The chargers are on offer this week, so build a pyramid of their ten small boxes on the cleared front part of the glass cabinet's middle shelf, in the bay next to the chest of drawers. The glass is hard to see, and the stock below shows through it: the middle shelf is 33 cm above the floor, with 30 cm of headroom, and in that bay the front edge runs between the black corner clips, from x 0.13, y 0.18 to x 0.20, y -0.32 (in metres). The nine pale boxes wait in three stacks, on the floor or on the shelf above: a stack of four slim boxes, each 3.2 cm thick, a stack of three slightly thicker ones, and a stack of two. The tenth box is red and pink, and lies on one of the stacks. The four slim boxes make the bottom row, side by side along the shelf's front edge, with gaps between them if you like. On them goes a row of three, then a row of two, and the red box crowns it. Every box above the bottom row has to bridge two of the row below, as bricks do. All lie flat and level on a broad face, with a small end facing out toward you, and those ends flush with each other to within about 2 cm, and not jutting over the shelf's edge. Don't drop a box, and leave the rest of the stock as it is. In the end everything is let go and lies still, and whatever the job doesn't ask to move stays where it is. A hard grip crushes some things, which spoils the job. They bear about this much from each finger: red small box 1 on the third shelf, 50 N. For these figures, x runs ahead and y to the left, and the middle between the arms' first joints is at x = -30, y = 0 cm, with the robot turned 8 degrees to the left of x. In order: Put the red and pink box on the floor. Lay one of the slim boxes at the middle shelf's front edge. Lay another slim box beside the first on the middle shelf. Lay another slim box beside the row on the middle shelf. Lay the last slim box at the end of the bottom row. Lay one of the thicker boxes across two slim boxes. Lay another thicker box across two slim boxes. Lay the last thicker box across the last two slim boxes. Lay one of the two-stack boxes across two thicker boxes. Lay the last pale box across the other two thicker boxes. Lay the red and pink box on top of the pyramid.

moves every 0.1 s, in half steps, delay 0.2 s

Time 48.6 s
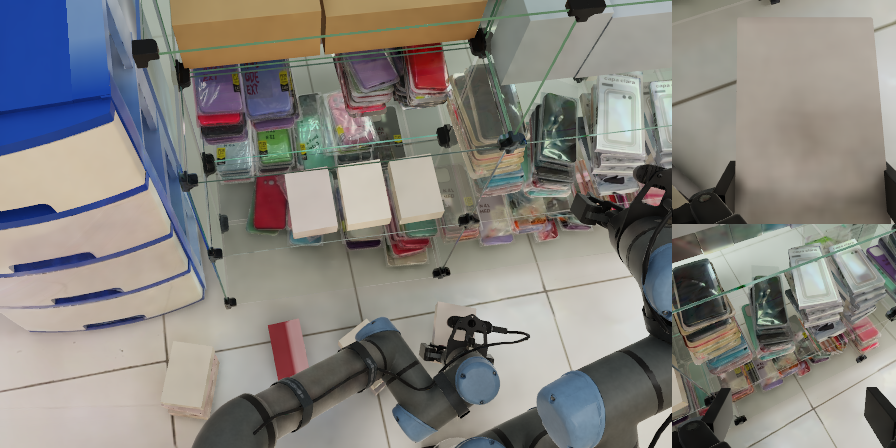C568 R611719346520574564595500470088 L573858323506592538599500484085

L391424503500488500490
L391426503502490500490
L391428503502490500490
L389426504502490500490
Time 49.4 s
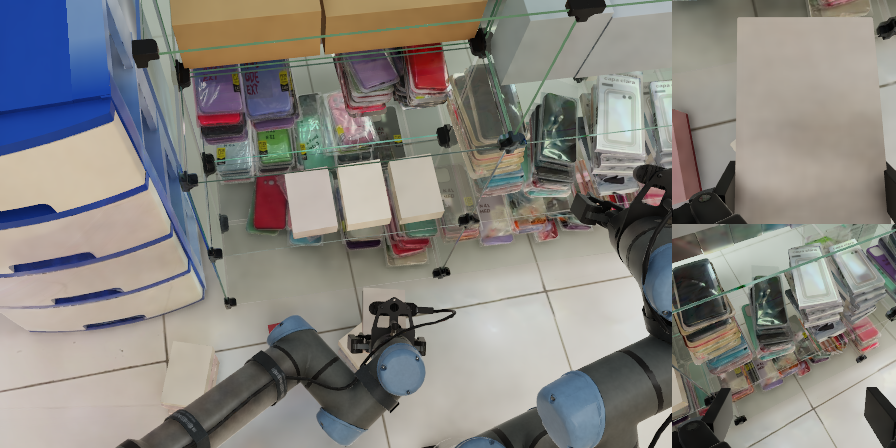C568 R611719346520574564595500470088 L534833323501592539600500498085

L390426507502488500490
L392422509502490500490
L394422511500490500490
L398420514500490500490
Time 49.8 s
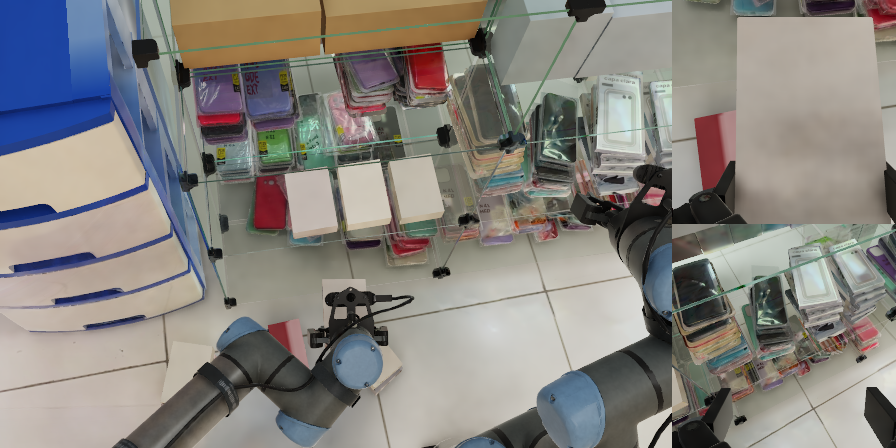C568 R611719346520574564595500470088 L514820324498592539600500505085

L397420516500490498490
L405412522502490500490
L408408527502490500490
L420404543502492500490
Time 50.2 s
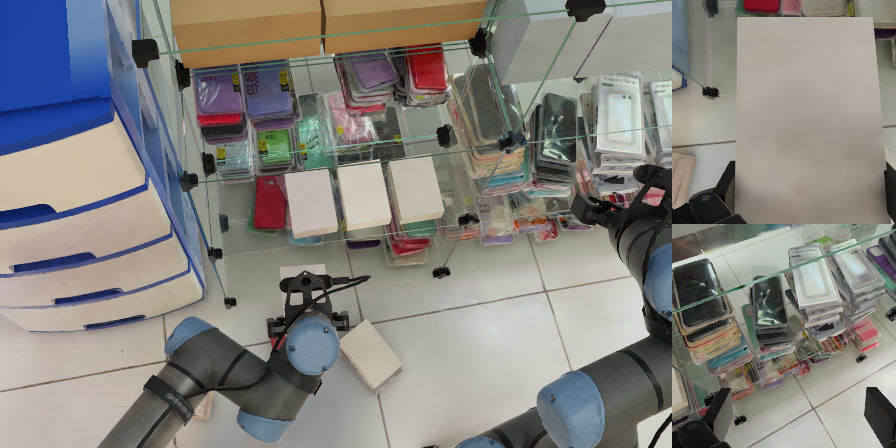C568 R611719346520574564595500470088 L495806327496592539599500511085

L427404553
L452420559
L471438555
L490470533
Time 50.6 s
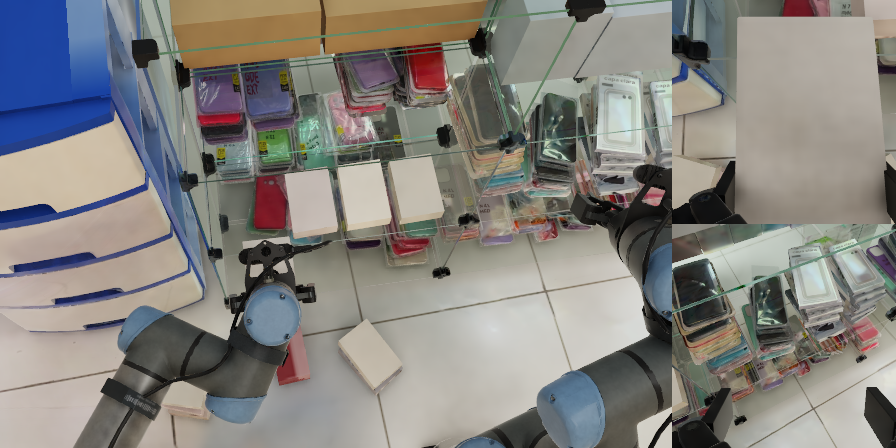C568 R611719346520574564595500470088 L481790335494592539599500515085

L494486513
hold
hold
L500496500
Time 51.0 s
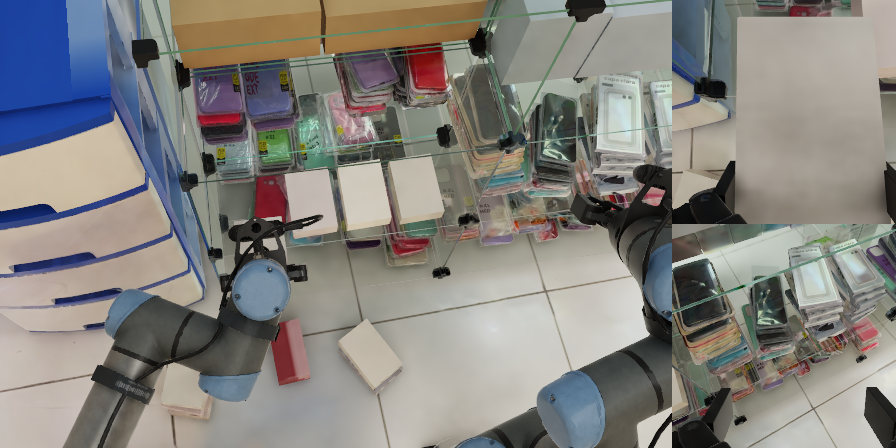C568 R611719346520574564595500470088 L479785340494592539599500515085

L498496500
L500496500
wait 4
L497504510
L496510520
L495514528
L497516528
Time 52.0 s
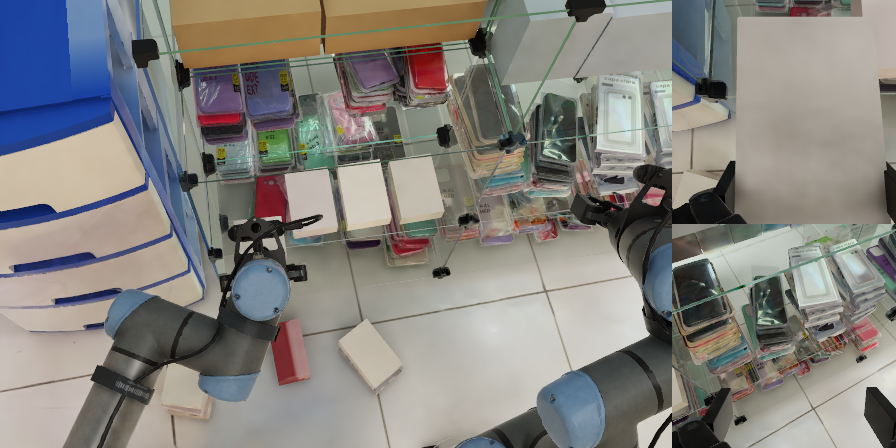C568 R611719346520574564595500470088 L478784341494592539599500515085

L497516528
L497516528
L497516528
L496514530
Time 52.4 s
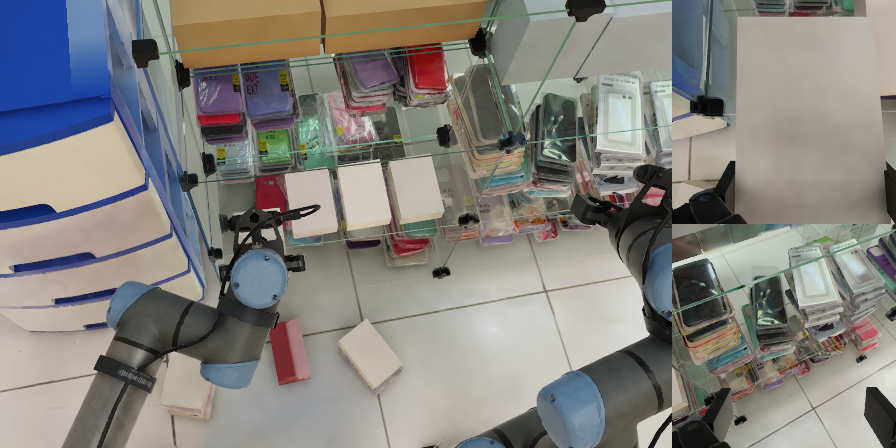C568 R611719346520574564595500470088 L478787346494592539599500515085

L496514530
L494512530
L495514528
L496512530
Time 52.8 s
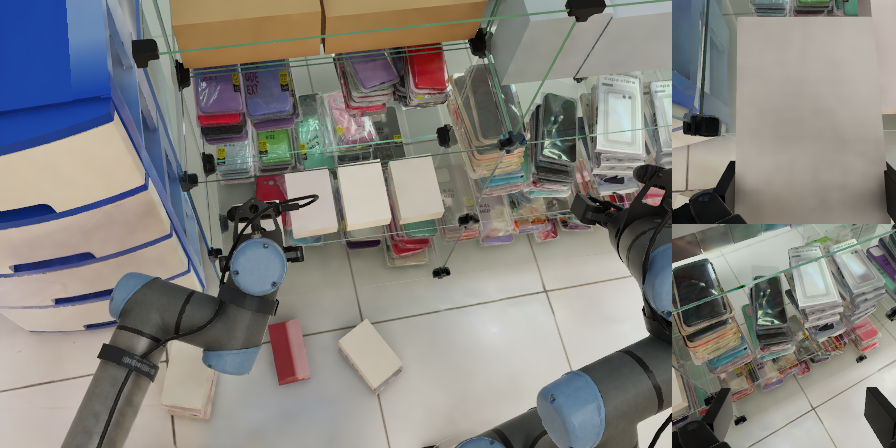C568 R611719346520574564595500470088 L477789351494592539599500515085

L496512530
L496512530
L495514528
L496514530
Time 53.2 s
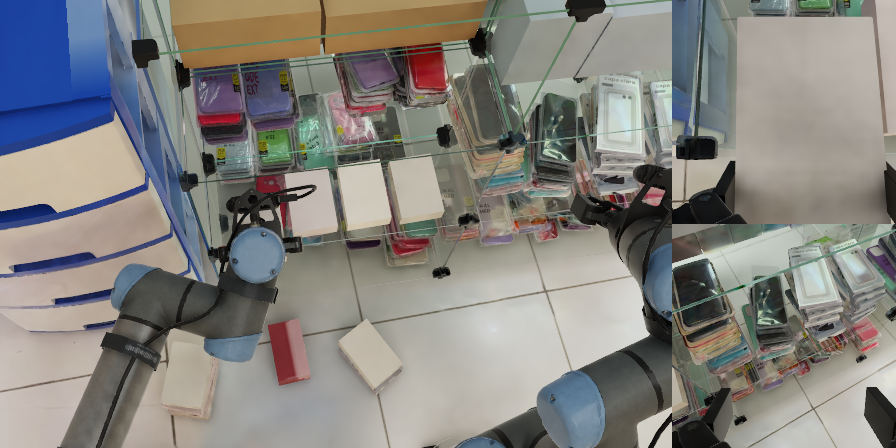C568 R611719346520574564595500470088 L476792356494592539599500515085

L496512530
L496512530
L497512528498500500490
L496514530
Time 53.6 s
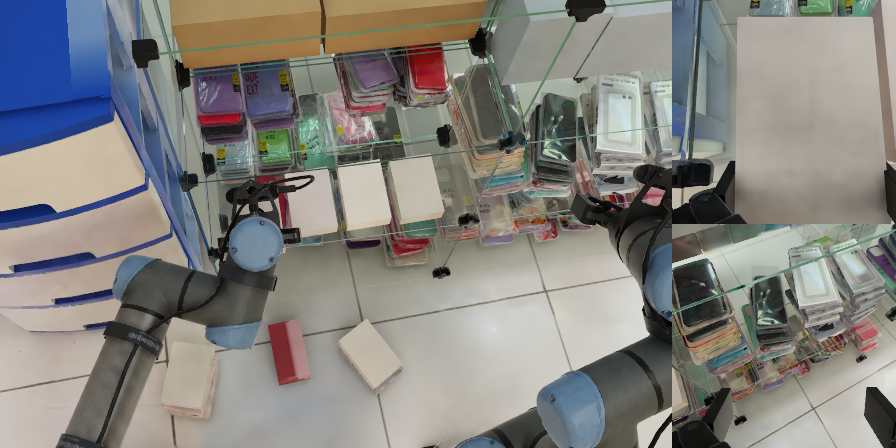C568 R611719346520574564595500470088 L475794361494592539599500515085

L496514530
L495516528
L495516526
L497520524
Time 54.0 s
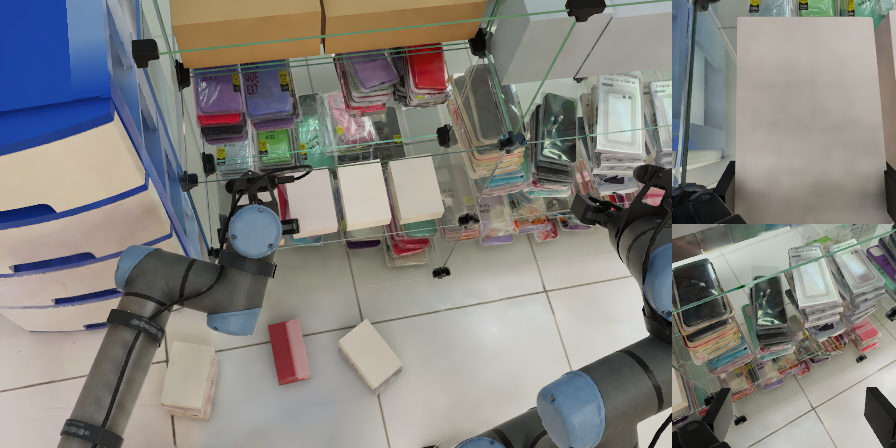C568 R611719346520574564595500470088 L475796366494592538599500515085

L498518514
L499514506
L500508498500500500514
L500504496
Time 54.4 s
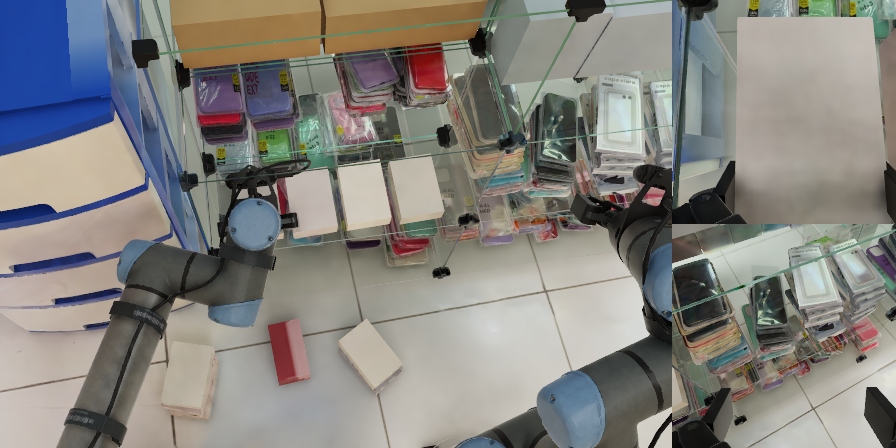C568 R611719346520574564595500470088 L474799370494592539599500515085

L502492482
L504480468
L509466445
L511460431
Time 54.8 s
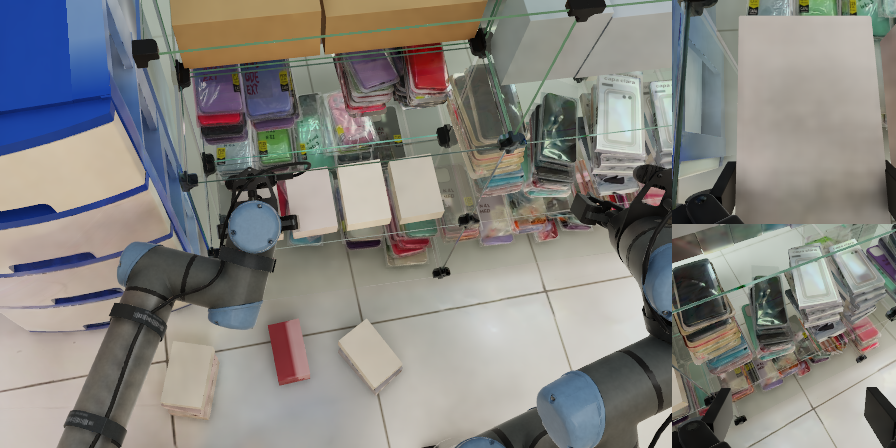C568 R611719346520574564595500470088 L474799368494592539599500515088

L503444414
L494434405
L480424403512498501500
L471422406522498505500
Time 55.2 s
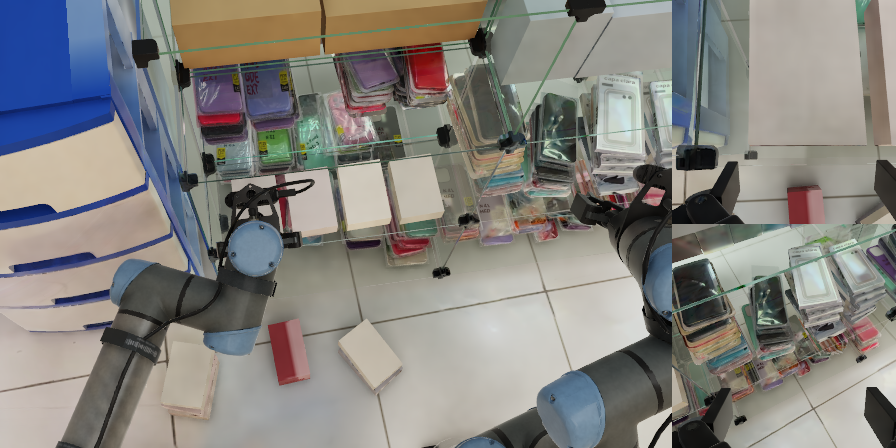C568 R611719346520574564595500470088 L475790355494592539599500515088

L460418412530496506500
L456416416530496506500
L453416420530496506500
L451414421529496508500
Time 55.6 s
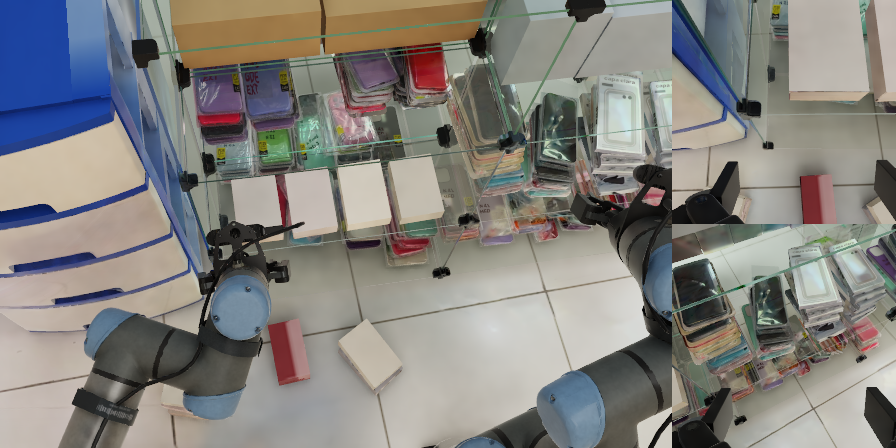C568 R611719346520574564595500470088 L470775339491586550599500517088

L451412423529496508500
L451412425530496506500
L453410428530498506500
L454408430530498506500
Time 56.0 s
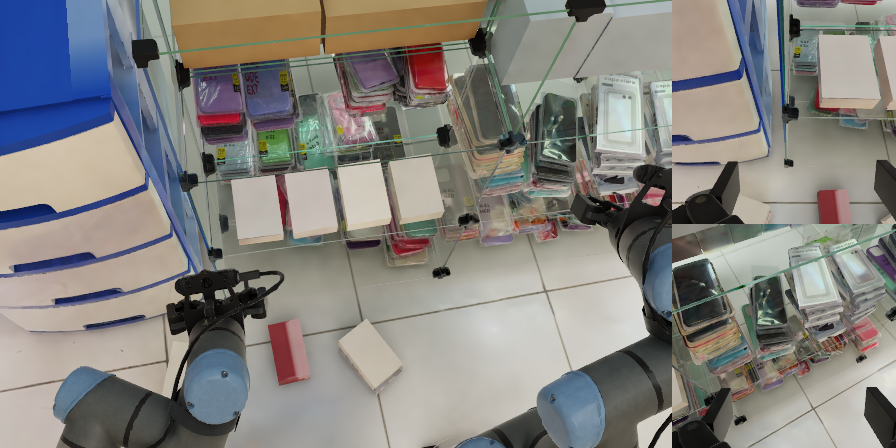C568 R611719346520574564595500470088 L461759324486574565598501520088

L456404432531496508500
L456402432530496506500
L459396437530496506500
L463392439530498506500
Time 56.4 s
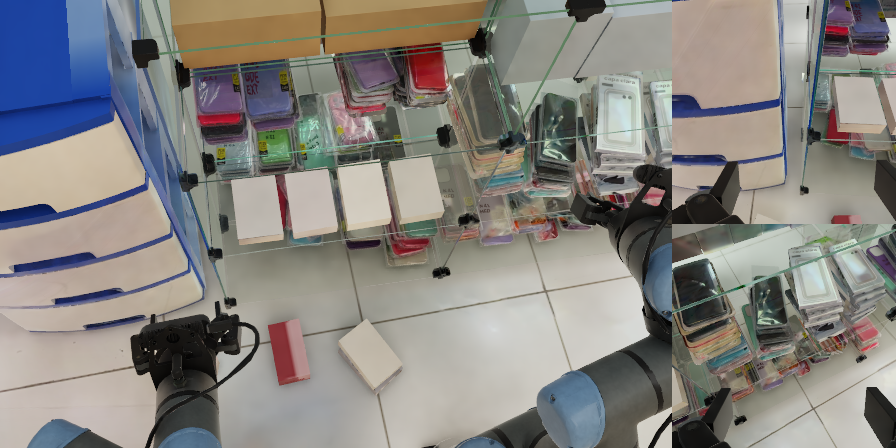C568 R611719346520574564595500470088 L452742311482560578598501522088

L471388444531496508500
L474386446532496506500
L485402460526498505500
L492422471520498504500
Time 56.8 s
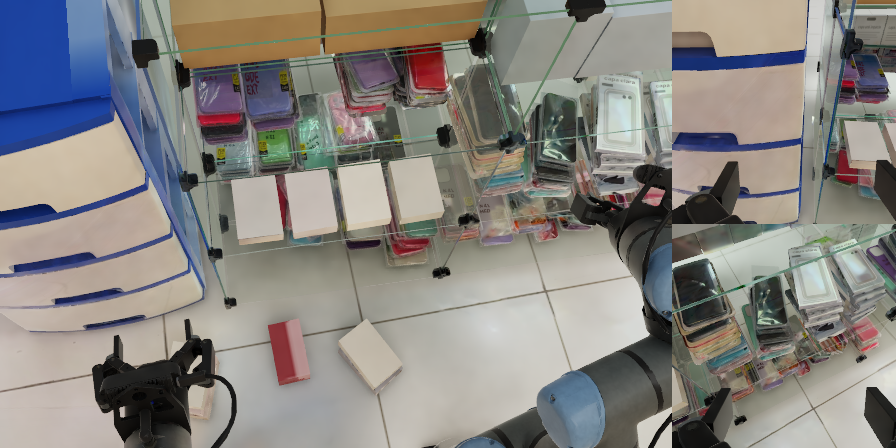C568 R611719346520574564595500470088 L446722300478543587597501525088

L499458488510500503500
L501482494
hold
hold
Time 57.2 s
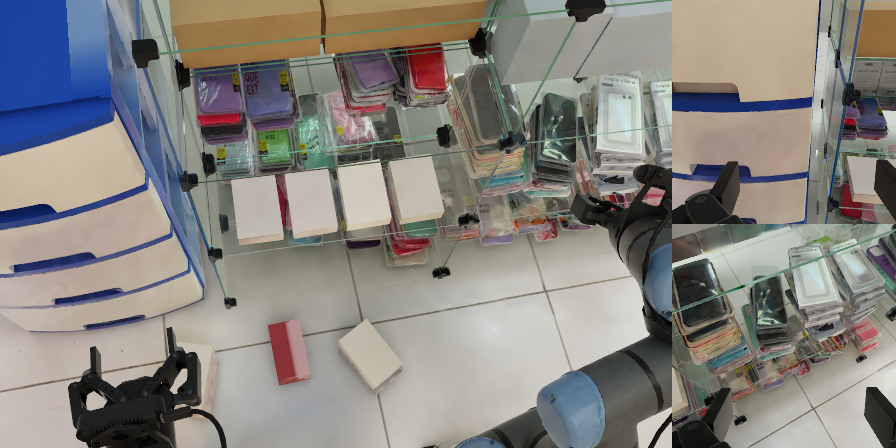C568 R611719346520574564595500470088 L444709295476532591597500526088

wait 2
R483514508498496502500
R436550528491492507500
R369600548482484512500
R308646551474480513500
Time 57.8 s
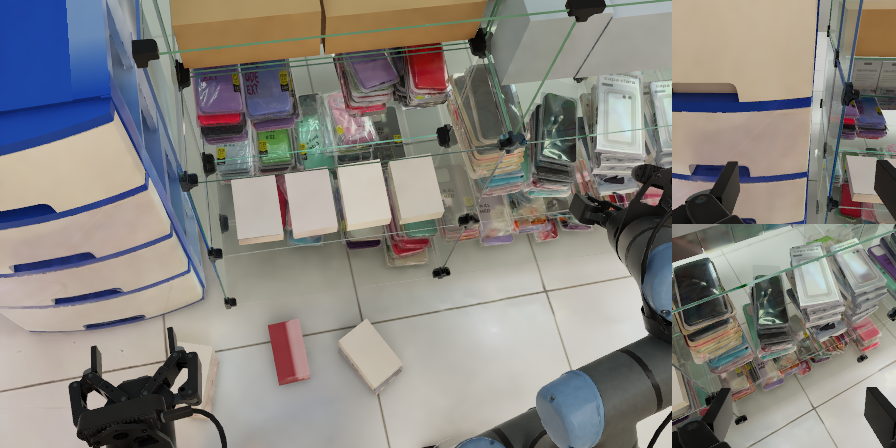C568 R609720347519575563596500471088 L444709295476532592597500525088

R271678528468476512500
R259692494465476508500
R273690460466478502500
R308672436470482496500
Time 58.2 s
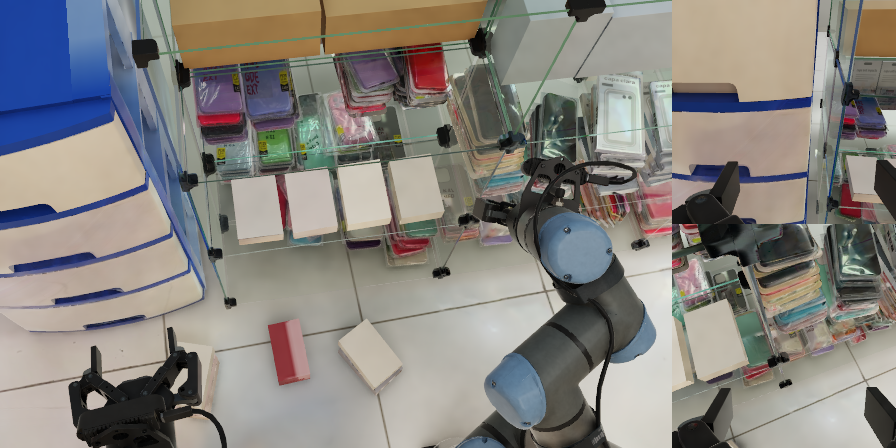C568 R575747354505586551599504483088 L444709295476532592597500525088

R357638432476488495500
R414588449484492496500
R463540475494496497500
R491510493
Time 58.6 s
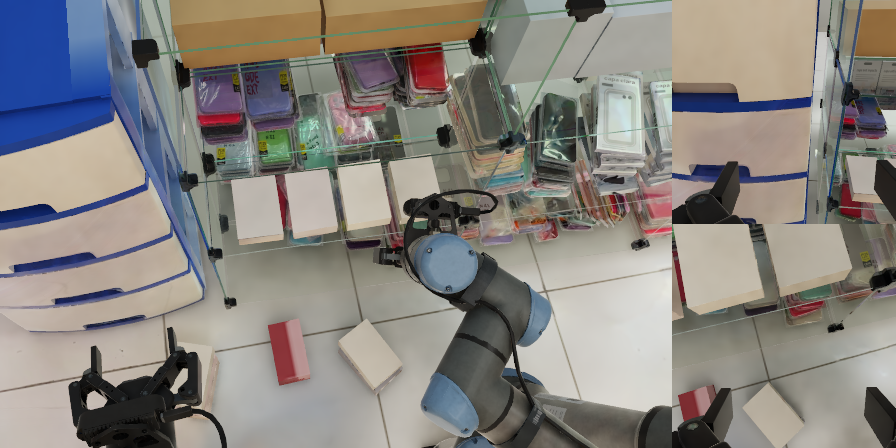C568 R542776344502593536600501494088 L444709295476532592597500525088

hold
hold
hold
R482506502
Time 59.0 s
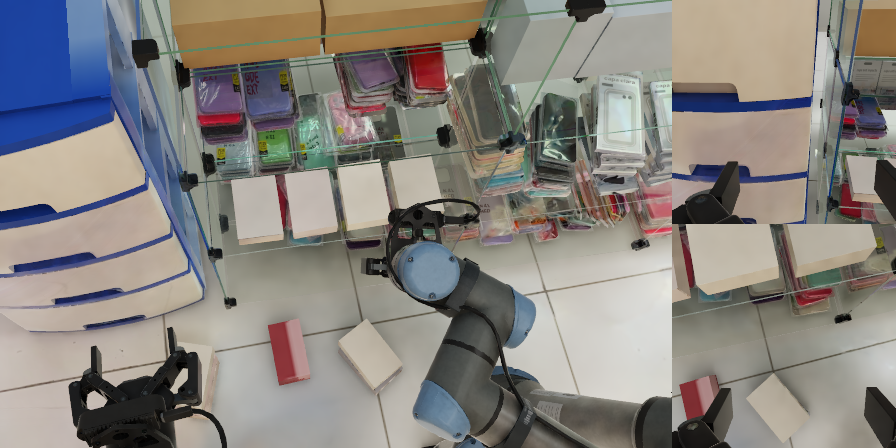C568 R539779342502594534600500495088 L444709295476532592597500525088

R433520506498502502500
R358546505
R287576492496504500500
R236608465
R208640430498504498500
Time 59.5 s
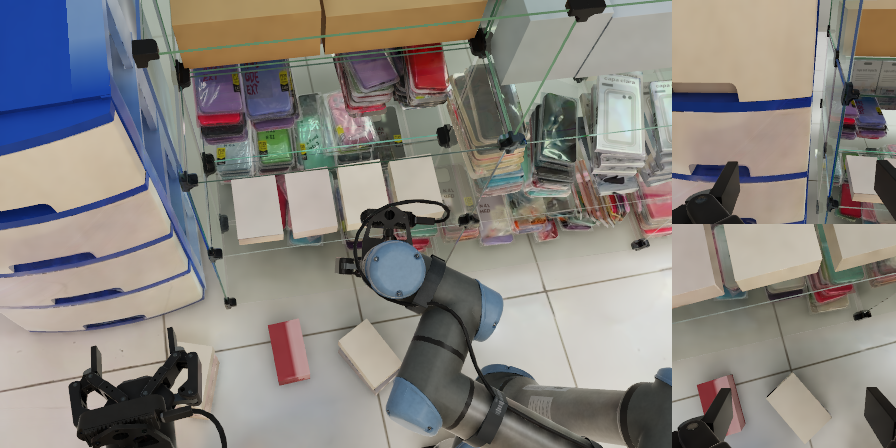C568 R523784342502594533600500494088 L444709295476532592597500525088

R310598442
R313616414502504500500
R303644379
R328630388
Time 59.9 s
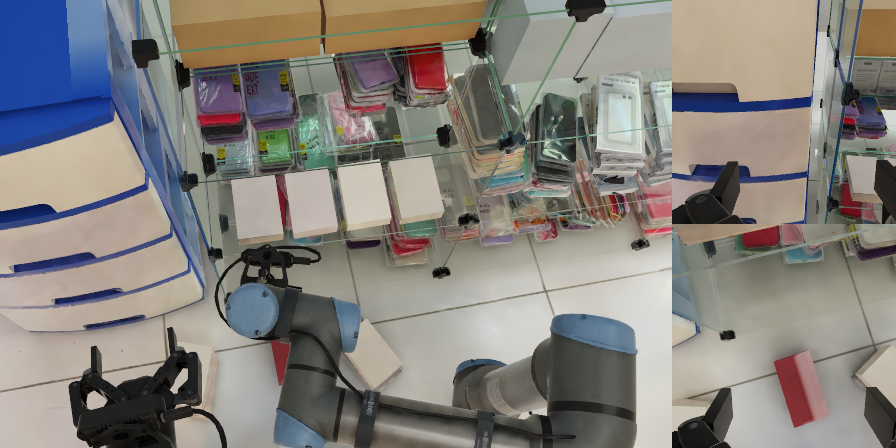C568 R480805332504595532600499492088 L444709295476532592597500525088

R358630378502504498500
R368642361504504500500
R386628377
R424608394504502500500
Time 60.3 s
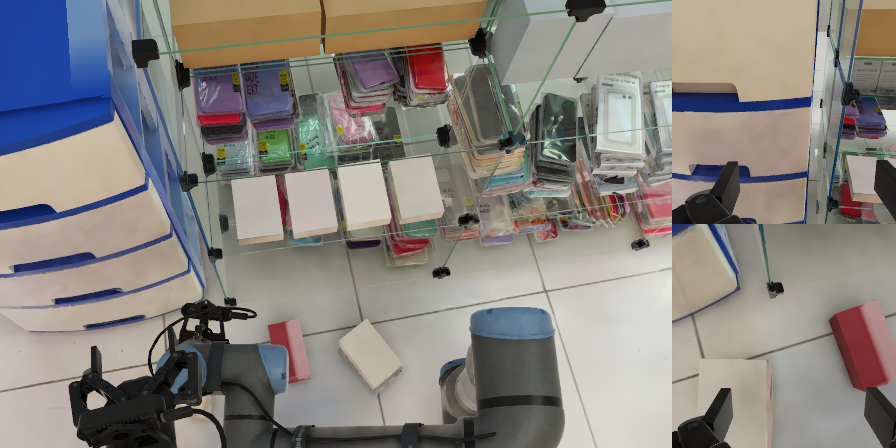C568 R450829311504594534599499490088 L444709295476532592597500525088

R443596406
R446596403
R477542459
R495510489
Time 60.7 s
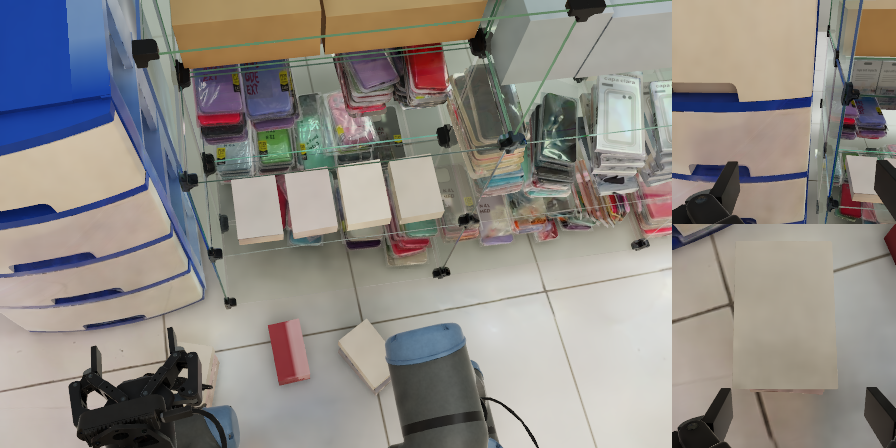C568 R434851290505593536599499488088 L444709295476532592597500525088

hold
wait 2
R500510502502500500500
R500522504
R501530508506500501500
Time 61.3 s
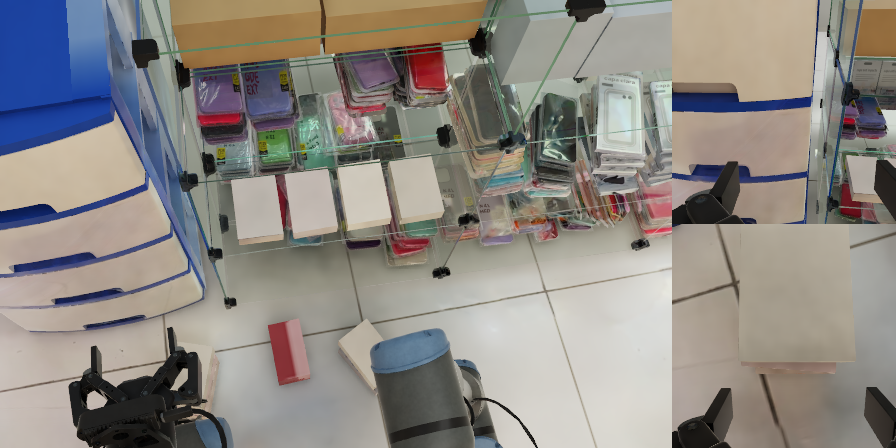C568 R432854287505593536599499488088 L444709295476532592597500525088

R503530510506500499500
R504522519510500499500
R505516523512500497500
R505508529516500498500
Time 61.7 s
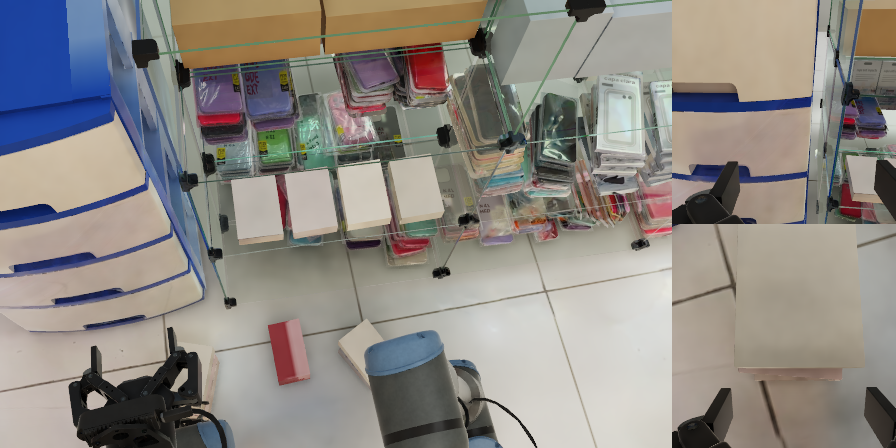C568 R432859288505592539599500488088 L444709295476532592597500525088

R505504529516500498500
R504502531516500498500
R506502531516500498500
R506502531517500496500
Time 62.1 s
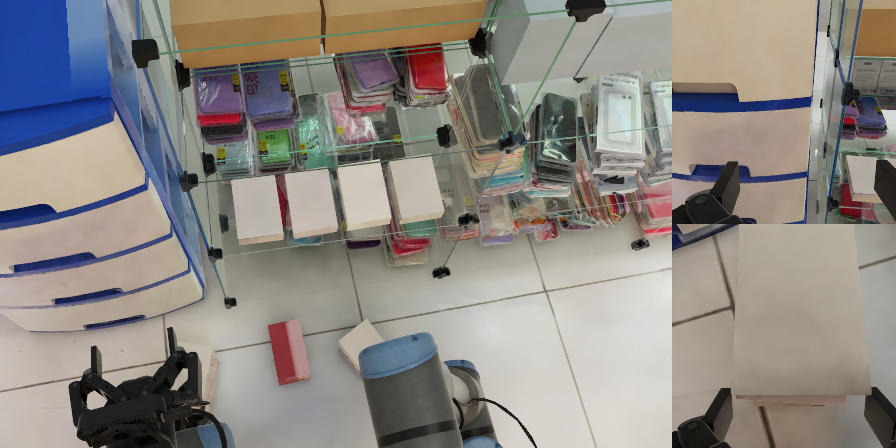C568 R433860293505588547599500488088 L444709295476532592597500525088

R506500531516500498500
R505500527514500498500
R503500525512500499500
R502502516508500499482
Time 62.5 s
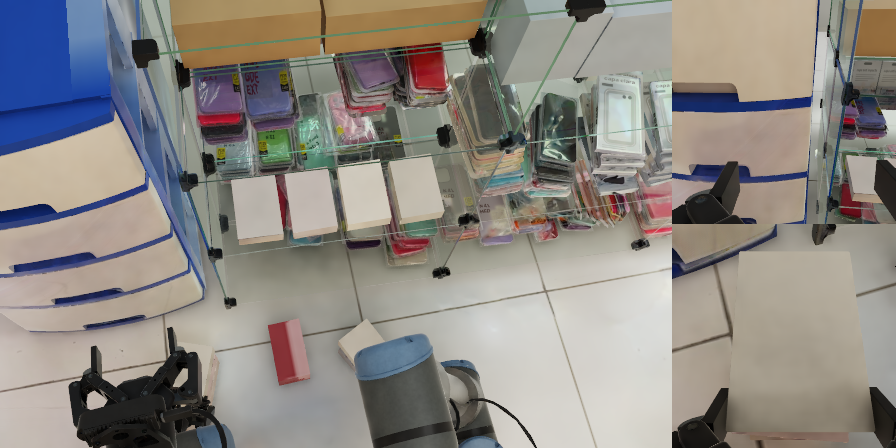C568 R434860299507583556599500488088 L444709295476532592597500525088

R501502510504500499482
R501498504500500498482
R502496502500500498491
R506482503500500500491
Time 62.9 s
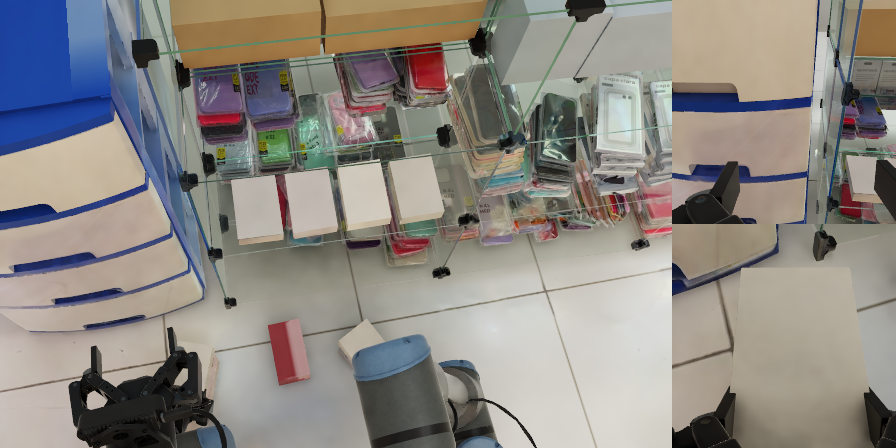C568 R434860301507580560599500488079 L444709295476532592597500525088

R506470503500500500491
R519444506
R529430512
R550412520500496502490
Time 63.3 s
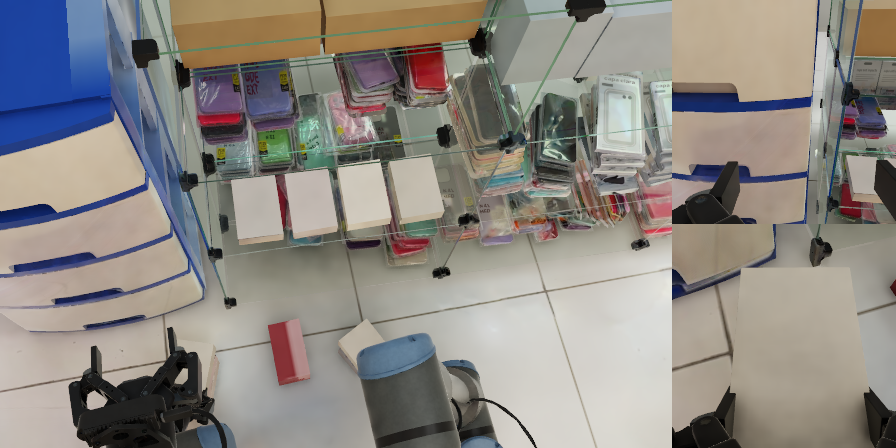C568 R435857302508580560599499488079 L444709295476532592597500525088

R563408526500492500490
R577406532502488500490
R578410534502490500490
R582414536502490500490
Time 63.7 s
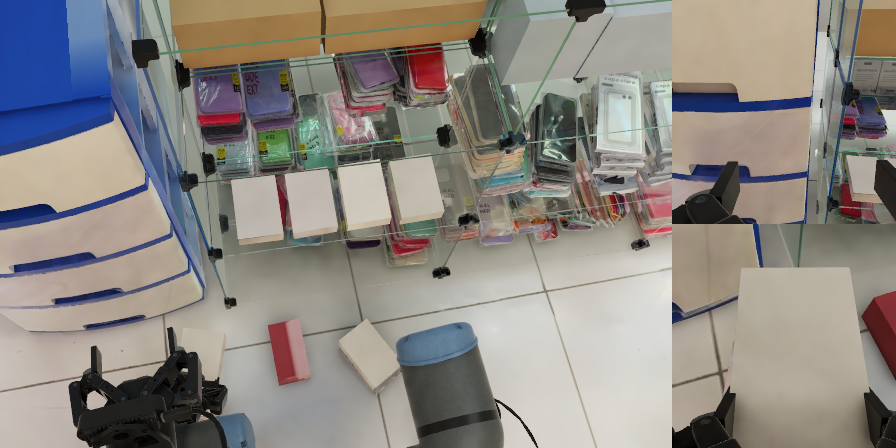C568 R444841305505580560600500491079 L444709295476532592597500525088

R584416539500490500490
R586418541500490500490
R585418543500490500490
R583416545500492500490
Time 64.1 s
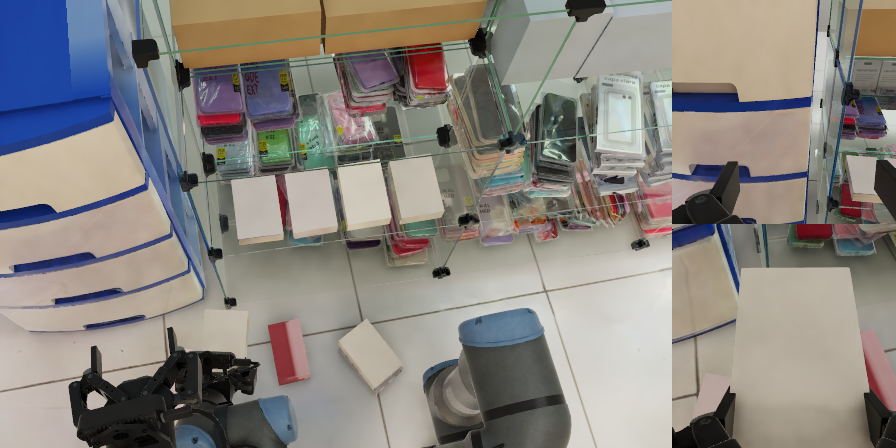C568 R459826311501580561600500498079 L444709295476532592597500525088

R583416547500490500490
R578416550502490500490
R576416552502490500490
R568414555502492500490
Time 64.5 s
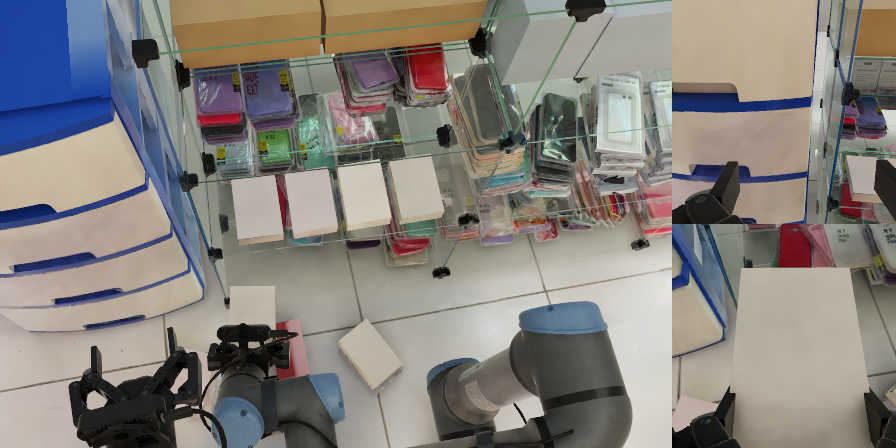C568 R474810319498580560600500504079 L444709295476532592597500525088

R563410558500490500490
R550408567500490500490
R544408572500490500490
R526412582500492500490
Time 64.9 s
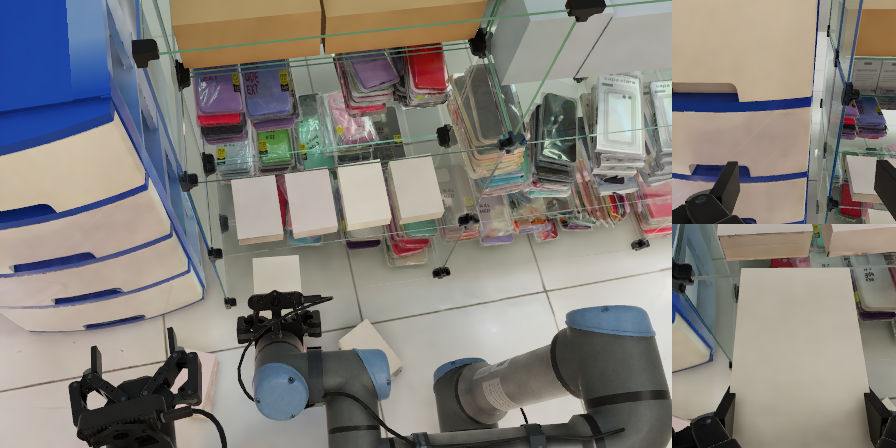C568 R486795329494579561599500510079 L444709295476532592597500525088

R516414587500494500490
R502432581
R498448566
R497474538
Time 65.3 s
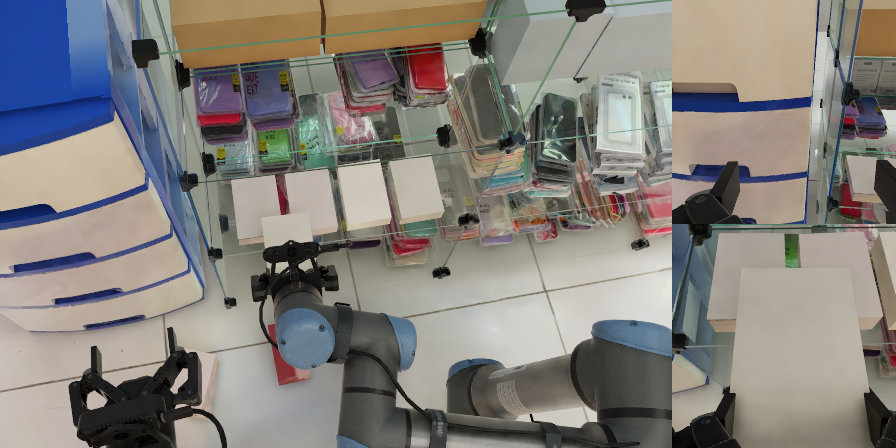C568 R490779344491579560599500515079 L444709295476532592597500525088

R498488516
hold
hold
R499504510
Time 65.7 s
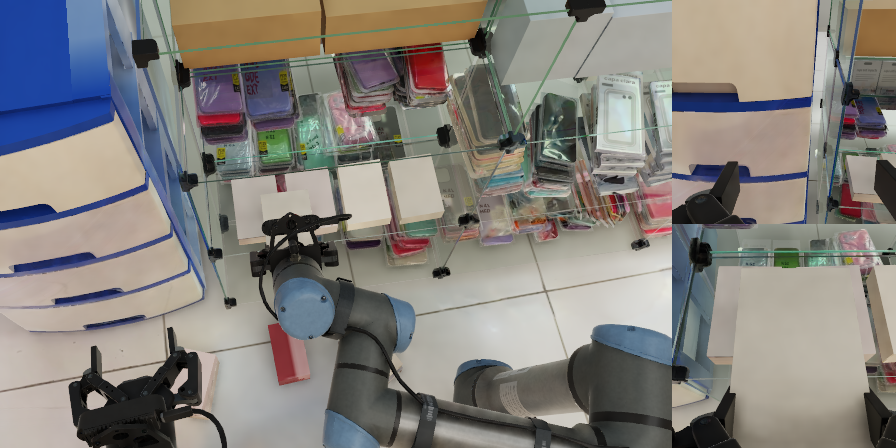C568 R490774350491579560599500515079 L444709295476532592597500525088

R498512520
R497518528
R497520528
R497518528
R499518528
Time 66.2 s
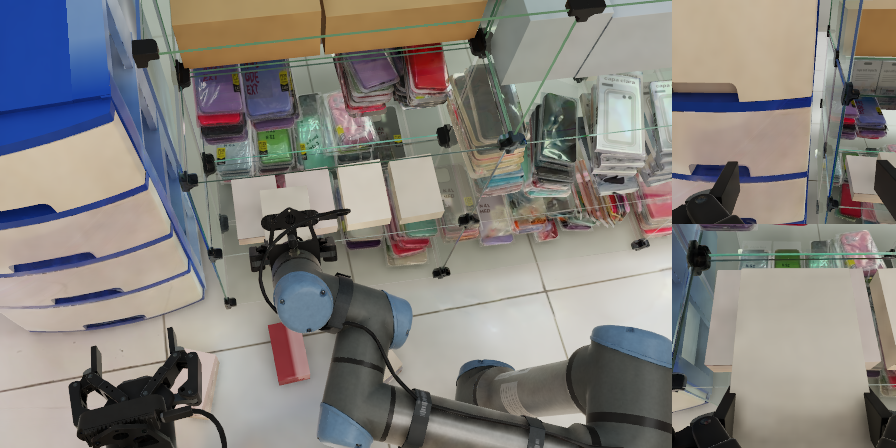C568 R489776354491579560599500515079 L444709295476532592597500525088

R499518528
R497518528
R497518528
R497518528
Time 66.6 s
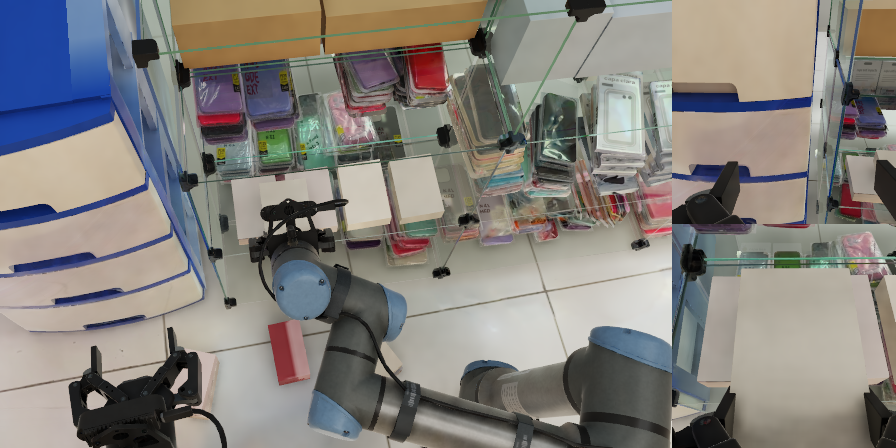C568 R489779359491579560599500515079 L444709295476532592597500525088

R499518528
R496518530
R496518530
R496518530
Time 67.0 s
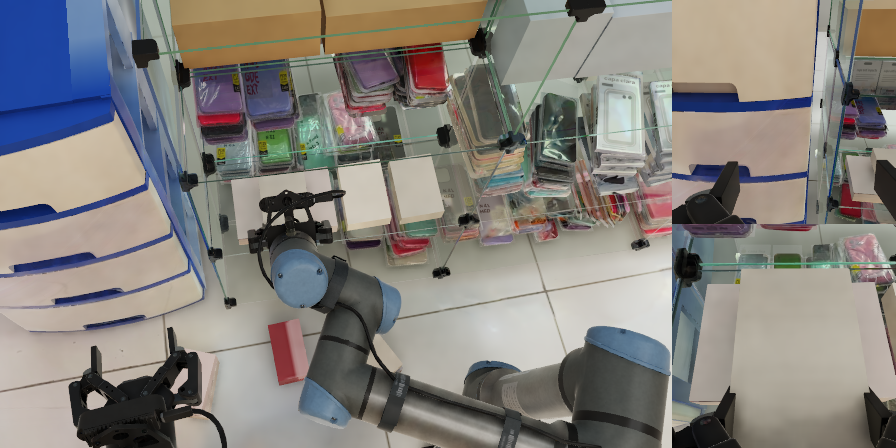C568 R488782364491579560599500515079 L444709295476532592597500525088

R497518528
R499518528
R499522524
R499524522
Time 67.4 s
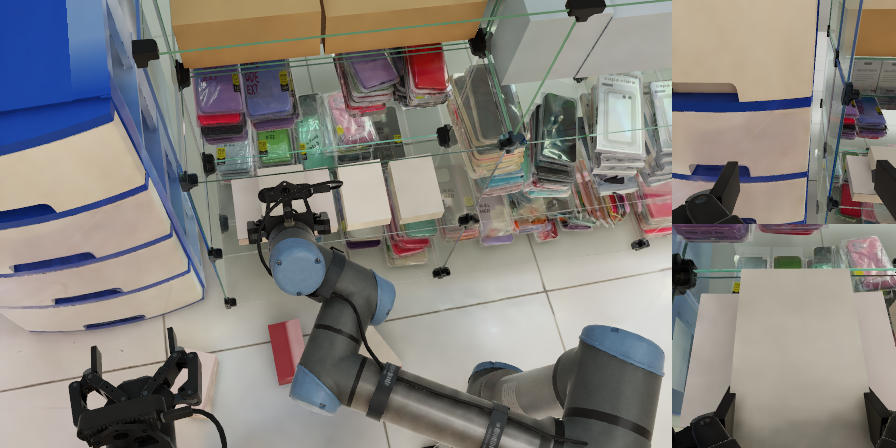C568 R487785369491579560599500515079 L444709295476532592597500525088

R499522512
R499516506
R502508498500500500514
R502506496500500500509
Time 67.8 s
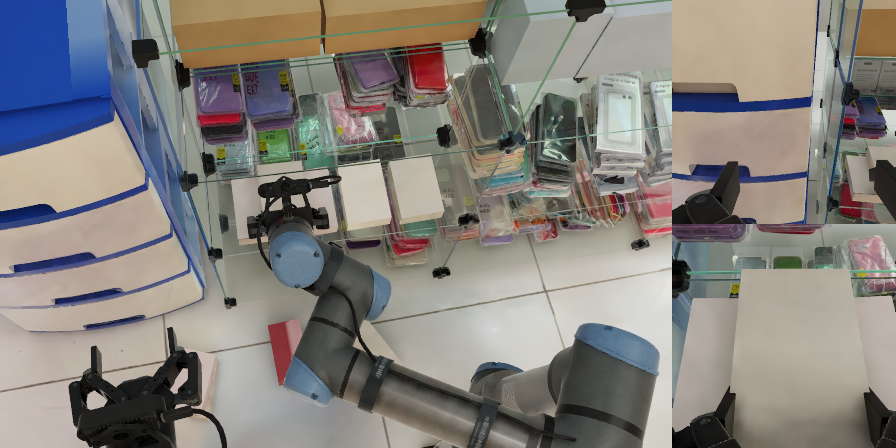C568 R486788372491579560599500515079 L444709295476532592597500525088

R504494480500500500509
R506480468
R509464447
R510456435
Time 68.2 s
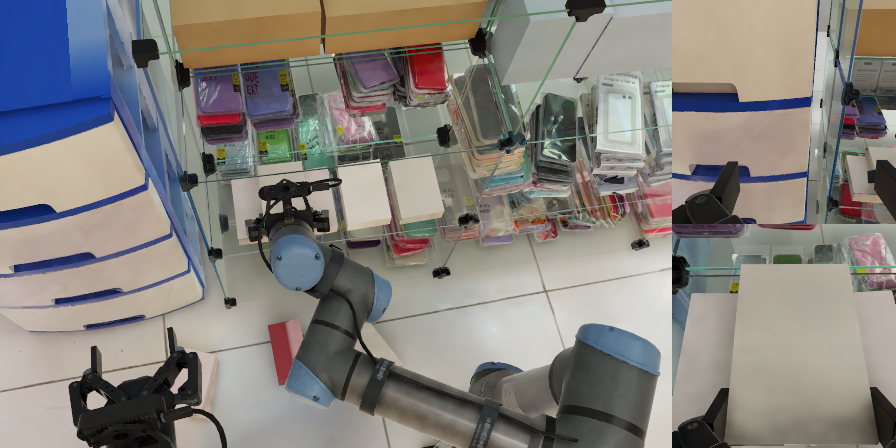C568 R487788370491579560599500515088 L444709295476532592597500525088

R511450425
R513450425
R510456433
R510458439
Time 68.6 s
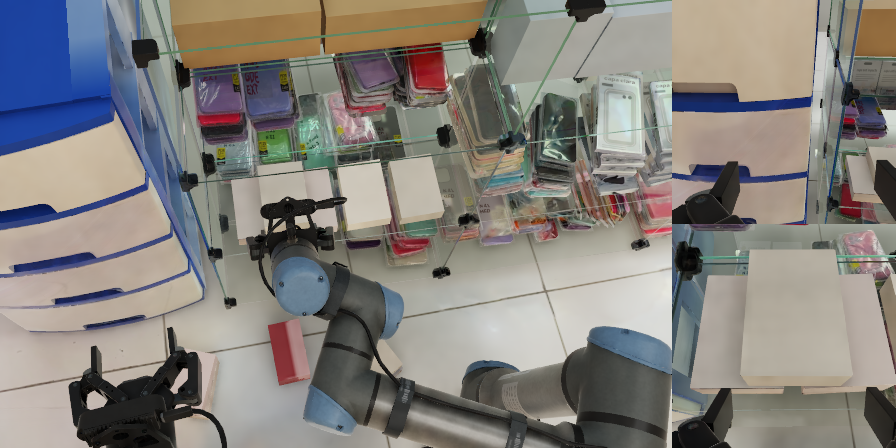C568 R489781359491579560599500515088 L444709295476532592597500525088

R504476464
R504488484
hold
hold
